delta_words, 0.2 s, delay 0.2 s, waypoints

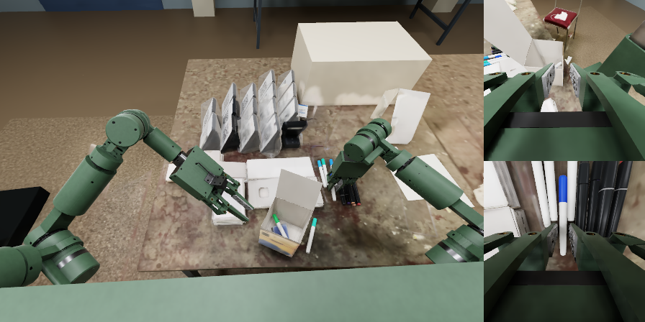R 344 769 433, 0 100 7, 100 0 -8, 20. L 3 578 252, 68 67 -30, -39 -1 -92, 26. Base. Head -2 54. Camera 789, -1 81 59, 100 1 0

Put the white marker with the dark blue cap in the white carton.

R down 3 tipaway 0 open 1 L right 0 tipaway 0 open 1 E501499
